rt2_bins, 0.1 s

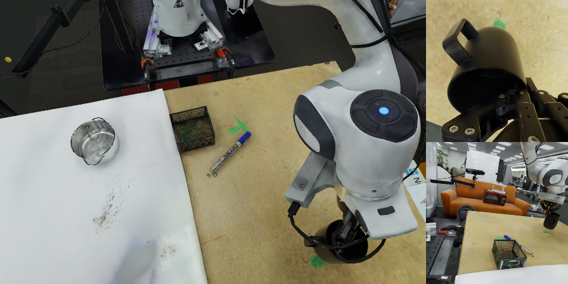R 763 245 130, 26 22 -94, -66 75 0, 7. Camera 801 -56 717, -44 9 -89, 21 98 -1

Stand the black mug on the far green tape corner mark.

0 129 128 123 128 128 133 255
